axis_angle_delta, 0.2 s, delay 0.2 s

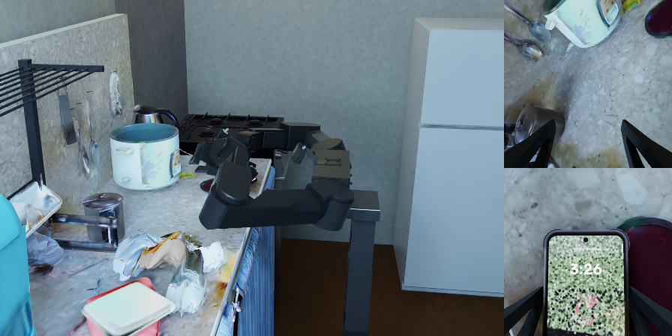R 461 -266 19, 16 46 -88, 94 -35 -1, 85. L 515 56 202, 69 -49 -52, -71 -39 -58, 67. Base. Camera 102 1727 822, 14 -93 -34, -99 -15 0

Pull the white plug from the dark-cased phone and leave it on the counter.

right position: 2.4 1.7 3.2; rotation: 0.06 0.19 -0.98 6.4; gripper: 4.4
left position: 0.2 -1.2 0.0; rotation: 0.35 -0.78 -0.52 8.7; gripper: 6.7
base: 0.0 0.0 0.0
